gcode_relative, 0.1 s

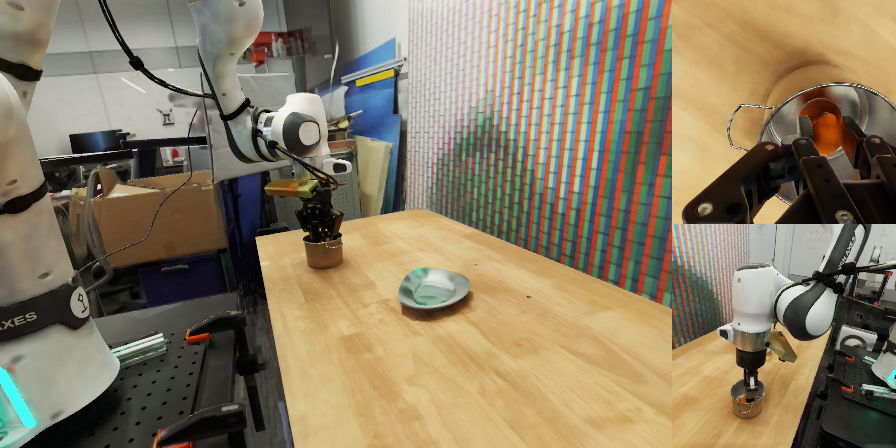R 399 375 47, 0 0 -100, -65 76 0, 23. Camera 308 -441 334, 15 95 -28, 98 -19 -10

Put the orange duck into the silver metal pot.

G91 G1 X0.0 Y0.0 Z0.0 A0.0 B0.0 C0.0 S4.1
